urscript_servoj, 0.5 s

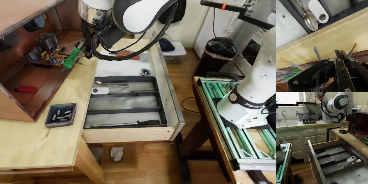R joints -12 15 7 -114 -17 148 32, 682 -85 101, 34 -16 -93, 43 90 0, 6. Camera 494 381 414, -3 -67 -74, -100 -2 6
servoj([-0.2126, 0.2559, 0.1157, -1.9869, -0.2981, 2.5848, 0.5564])
rq_move(238)

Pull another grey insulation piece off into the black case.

servoj([-0.1747, 0.1600, 0.1519, -2.1033, -0.2923, 2.6366, 0.5086])
rq_move(255)
